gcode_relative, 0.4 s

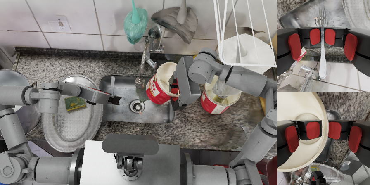R 412 -175 166, 8 15 -99, -98 -17 -11, 1. L 410 135 133, 32 -37 -87, 42 88 -22, 2. Camera -129 -34 1334, 43 2 -90, 6 -100 0

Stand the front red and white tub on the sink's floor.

T1 G91 G1 X-5.4 Y19.0 Z-71.2 A-11.5 B-3.8 C16.6 S0.0
T2 G91 G1 X0.0 Y0.0 Z0.0 A0.0 B0.0 C0.0 S0.0
